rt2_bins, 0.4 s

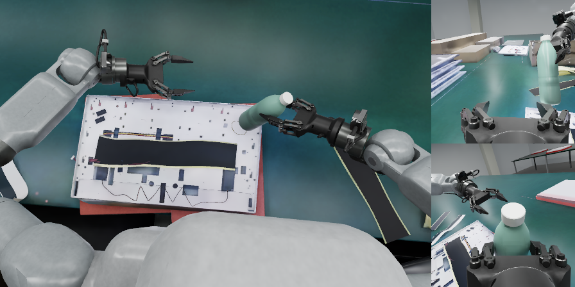R 412 -116 258, 37 86 -34, 85 -46 -26, 60. L 488 99 248, 17 -95 -26, -99 -16 -6, 84. Camera 115 -2 1073, 22 2 -97, 9 -100 0

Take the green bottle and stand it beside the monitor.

0 100 93 122 100 125 132 202 126 139 131 128 128 128 12
